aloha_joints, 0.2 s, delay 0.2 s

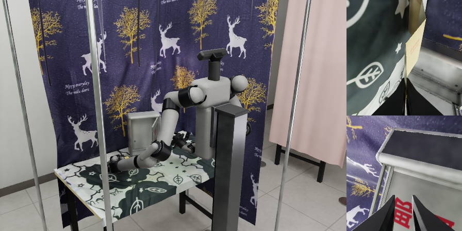R joints 25 29 -40 -102 94 -29 -53, 379 -29 180, 87 24 42, 43 3 -90, 20. L joints 24 44 17 -89 125 53 3, 377 321 86, 72 -55 -42, 48 -4 88, 1. Camera -1025 1100 959, 72 -60 -34, -64 -77 0
[0.421, 0.770, 0.301, -1.555, 2.176, 0.925, 0.047, 0.01, 0.434, 0.509, -0.689, -1.773, 1.637, -0.508, -0.917, 0.23]

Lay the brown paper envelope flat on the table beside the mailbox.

[0.434, 0.765, 0.299, -1.534, 2.144, 0.931, 0.017, 0.00, 0.434, 0.509, -0.689, -1.773, 1.637, -0.508, -0.917, 0.22]
